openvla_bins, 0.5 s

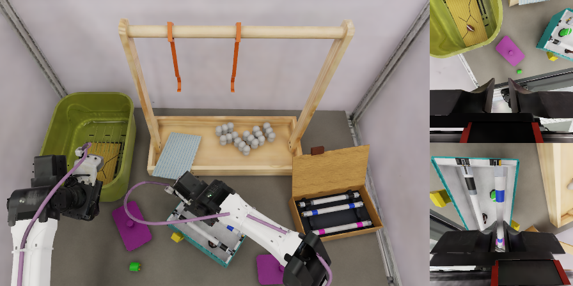R -9 220 936, -11 26 96, 56 -78 28, 15. L -336 176 819, 10 11 99, 97 23 -12, 34. Camera 1050, 1 -50 -86

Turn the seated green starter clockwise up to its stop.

128 128 129 127 128 127 0 128 128 128 128 128 128 99
